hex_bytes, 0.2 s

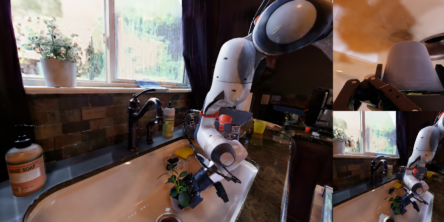R 84 485 487, -69 72 -5, 4 -3 -100, 78. Camera 315, 1 21 98, 100 -6 0

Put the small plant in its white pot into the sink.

83C7EF83080B7F980490B
